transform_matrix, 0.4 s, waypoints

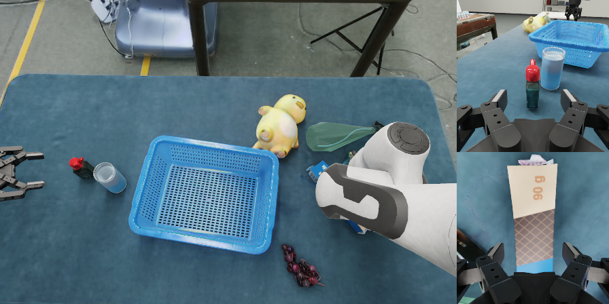R 487 -315 54, 0 0 -100, -61 79 0, 76. L 493 478 108, 29 -88 -37, -95 -32 1, 70. Camera 238 -27 858, 40 3 -92, 5 -100 -1
right matrix: -0.791 -0.611 0.003 0.487 -0.611 0.791 -0.003 -0.315 0.000 -0.004 -1.000 0.054; gripper: 0.076
left matrix: 0.125 -0.947 0.295 0.493 -0.353 -0.320 -0.879 0.478 0.927 0.006 -0.374 0.108; gripper: 0.070

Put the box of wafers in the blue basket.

right matrix: -0.792 -0.610 -0.003 0.486 -0.610 0.792 -0.003 -0.314 0.004 0.000 -1.000 0.018
left matrix: 0.124 -0.947 0.296 0.493 -0.353 -0.321 -0.879 0.478 0.927 0.004 -0.374 0.108; gripper: 0.071
